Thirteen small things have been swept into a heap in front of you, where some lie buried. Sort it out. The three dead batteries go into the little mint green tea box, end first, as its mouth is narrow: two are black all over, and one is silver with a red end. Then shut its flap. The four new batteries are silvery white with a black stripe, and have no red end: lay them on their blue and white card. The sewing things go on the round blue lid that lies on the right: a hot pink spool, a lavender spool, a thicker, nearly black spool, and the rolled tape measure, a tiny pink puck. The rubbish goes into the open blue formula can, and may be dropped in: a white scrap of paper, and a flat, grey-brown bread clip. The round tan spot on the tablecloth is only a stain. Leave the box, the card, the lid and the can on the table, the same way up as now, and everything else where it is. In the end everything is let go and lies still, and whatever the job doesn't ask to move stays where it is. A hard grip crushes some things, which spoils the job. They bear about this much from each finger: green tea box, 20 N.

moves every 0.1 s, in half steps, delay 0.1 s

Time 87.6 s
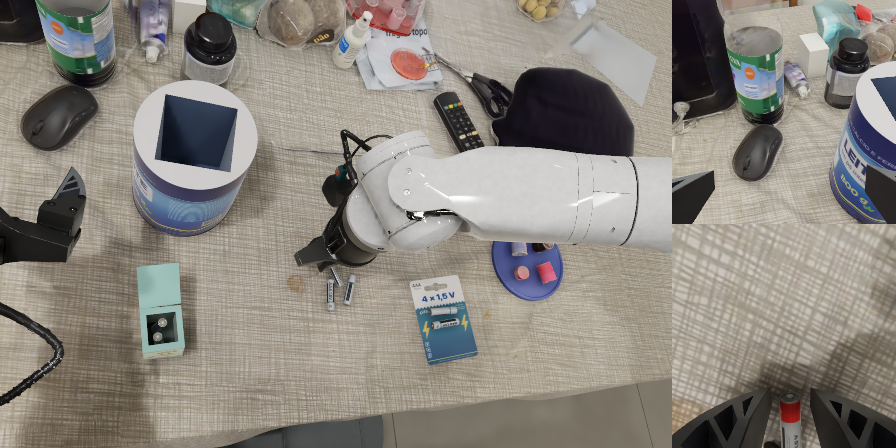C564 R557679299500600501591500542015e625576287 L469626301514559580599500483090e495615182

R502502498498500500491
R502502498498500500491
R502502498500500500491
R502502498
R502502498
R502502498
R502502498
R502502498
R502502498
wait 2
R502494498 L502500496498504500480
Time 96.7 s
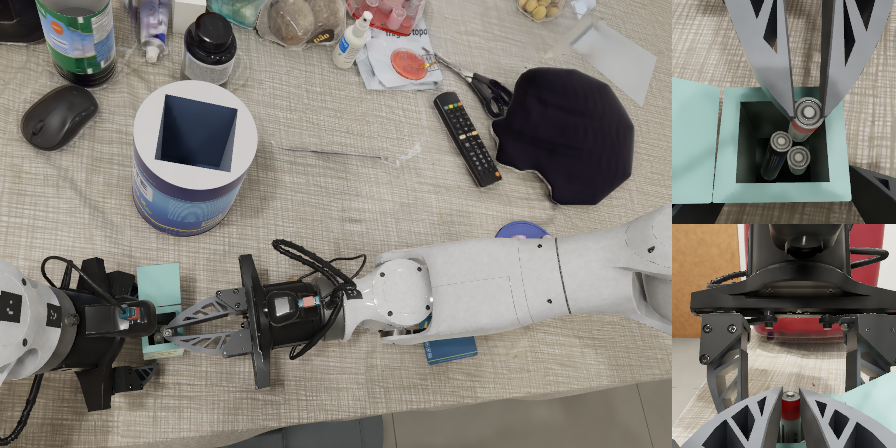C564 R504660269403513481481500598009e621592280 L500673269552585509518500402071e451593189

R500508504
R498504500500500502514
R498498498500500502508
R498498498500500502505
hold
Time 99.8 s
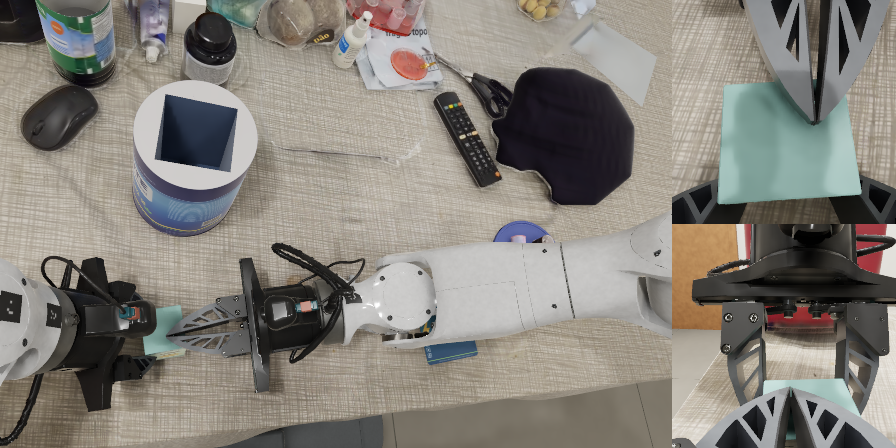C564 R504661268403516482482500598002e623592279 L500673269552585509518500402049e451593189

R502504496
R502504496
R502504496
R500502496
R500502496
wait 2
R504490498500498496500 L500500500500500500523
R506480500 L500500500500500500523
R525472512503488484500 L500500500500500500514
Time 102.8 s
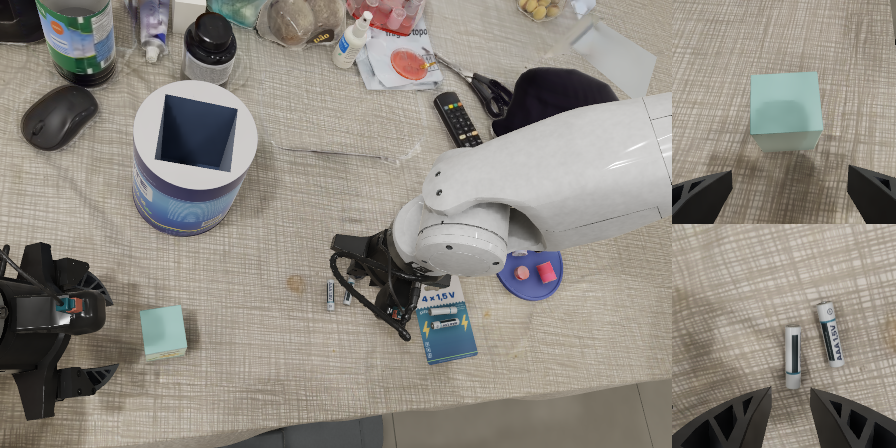C564 R565667292501600499403501524021e611538293 L490657268552585509518500402071e444580186

R492498499
R494498500
R496498500
R496498500
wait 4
R498508496
R499516492500498500500
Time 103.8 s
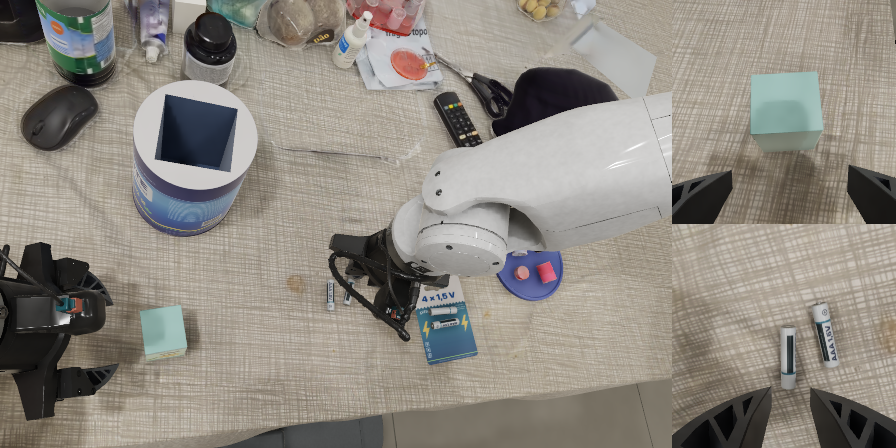C564 R565667292500600499403501524021e611539293 L490657268552585509518500402071e444580186

R499542488500496500500
R499562488
R505556490
R504540498
R504522502
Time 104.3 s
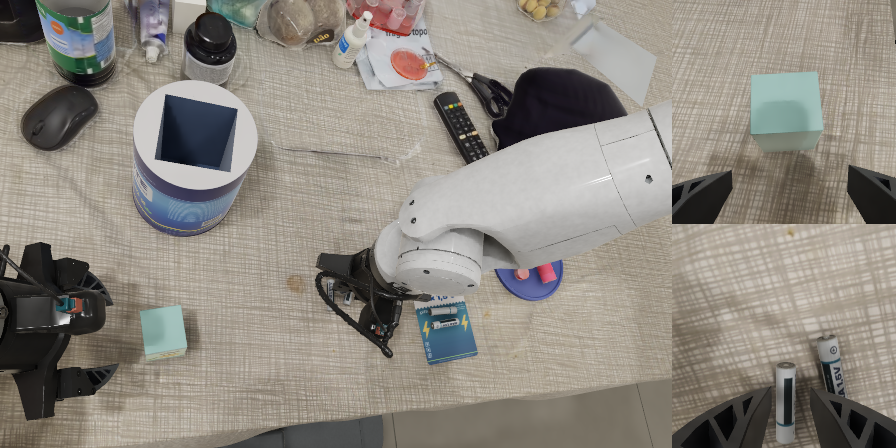C564 R563677290500600499402500522021e607546294 L490657268552585509518500402071e444580186

R504510500
R504504502502500500479
R504504502502500500479
R506504500500500498491
R504504500500500498491
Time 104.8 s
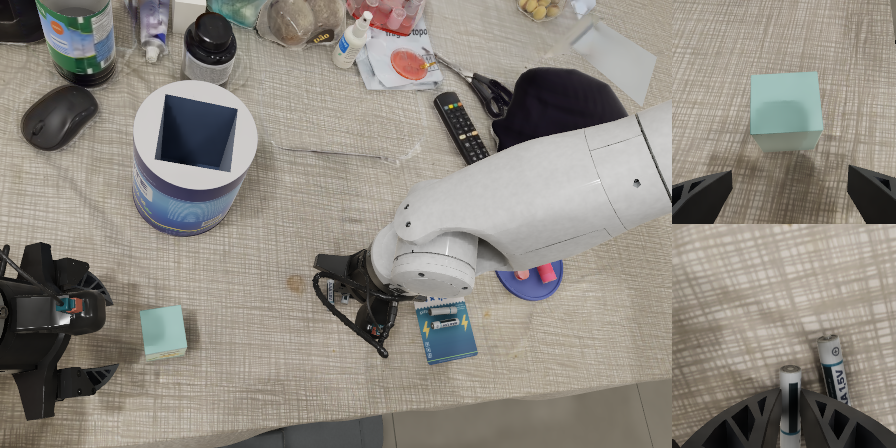C564 R563678290499600500402499522009e607548295 L490657268552585509518500402071e444580186

R504504500500500500491
R504504500
R504504498
R504504498
R504504500
R504504500
R504504498
R504504498
R504504498
R504502500
R506492498
R508484499500504498491
R525472492500518498491
R537464487500530500491
R560476477500548502491
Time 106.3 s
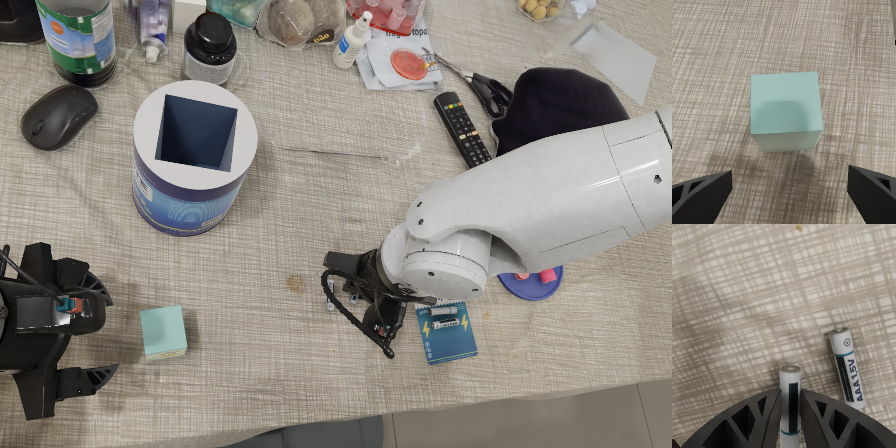C564 R567675289501600500405501530009e611546294 L490657268552585509518500402071e444580186

R575490470500564502491
R587500461498570500491
R589502459498570500491
R589502459496570500491
R589502461496572500491
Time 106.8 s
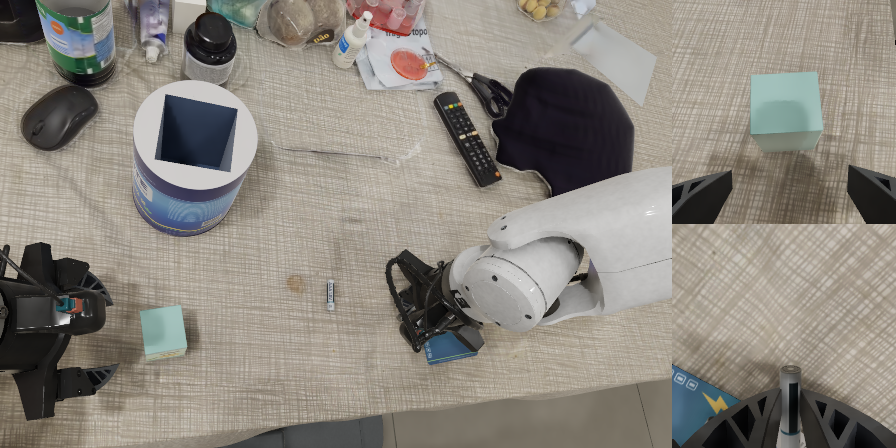C564 R586672282500600501437499577009e635547288 L490657268552585509518500402071e444580186

R579502466498564500491
R567502469498554500491
R544516479500534500491
R523532488500518500491
R510528495500508500491
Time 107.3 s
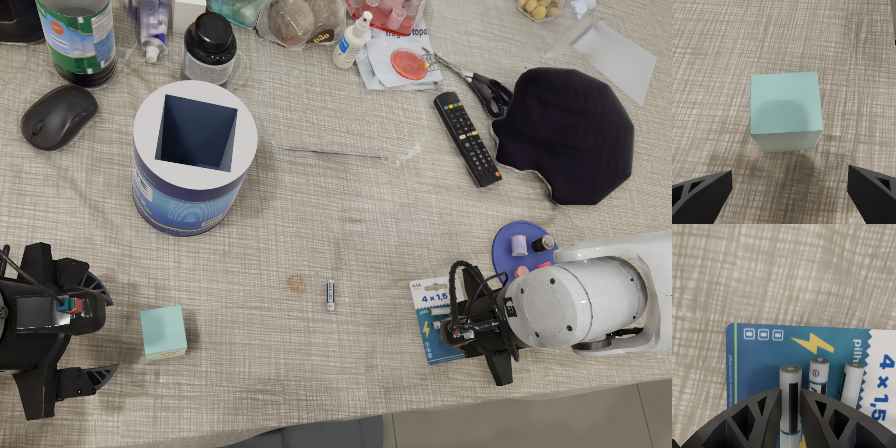C564 R602675276500600500476500597009e655553275 L490657268552585509518500402071e444580186

R504520500
R500512500e487496513
R500508500e485492515
R504504500500500500514
R504502500500500500505
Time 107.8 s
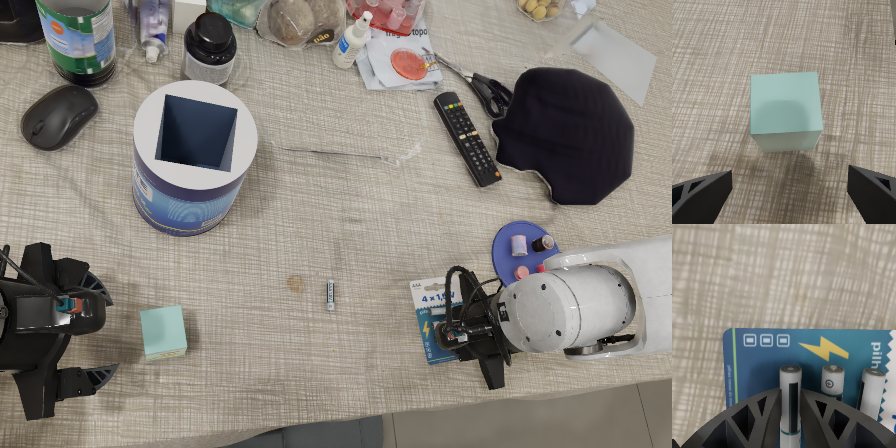C564 R602678275500600500479500598010e654555277 L490657268552585509518500402071e444580186

R504502500
hold
hold
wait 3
R500490502500502500500
R498478502
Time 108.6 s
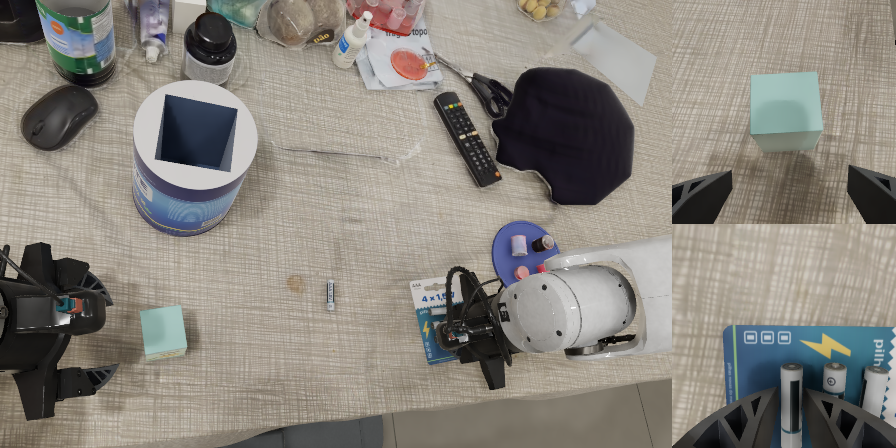C564 R603678275500600500479500598014e654555276 L490657268552585509518500402071e444580186

R482454501498518500500
R468434501498534500500
R443446514502552502507
R430468517502568502507e494544502
R423488512500572504505e474548520
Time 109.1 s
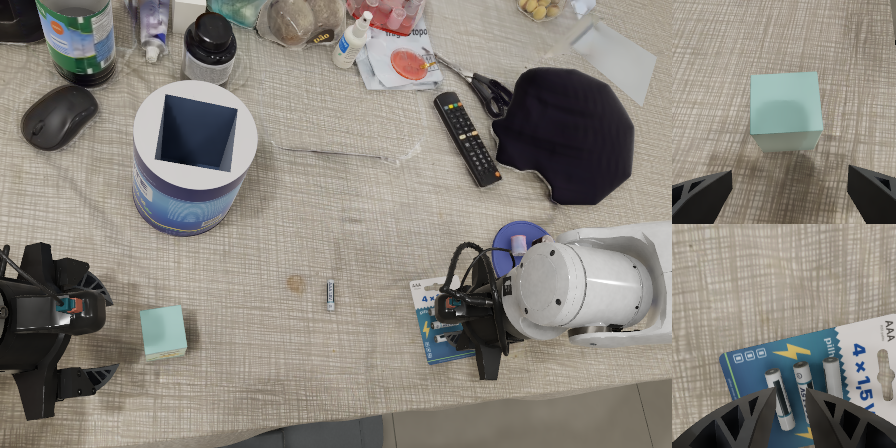C564 R596668277501600500509500600018e657556274 L490657268552585509518500402071e444580186

R422494520502578500500
R417498516500586500500e442536544
R412498517498590500500e432526549
R416498518498590498500e430526545
R418498518500584498500
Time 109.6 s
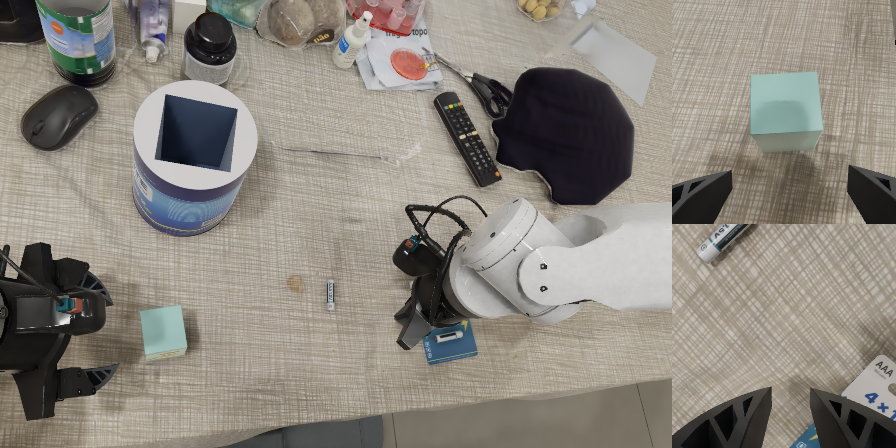C564 R579667281500600500570500571021e647564280 L490657268552585509518500402071e444580186

R423498514500574500500
R425498514500572502500
R433498513500562502500
R441498509500552502500
R461498505500532502500
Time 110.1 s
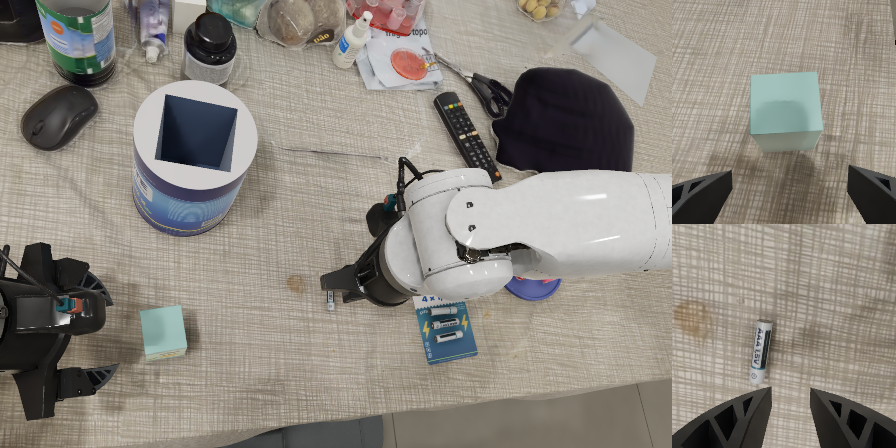C564 R561667284501600500599499512021e634571286 L490657268552585509518500402071e444580186

R478498502500514502500
R492500501500506500500e489492507
R494500500e491490507
hold
hold
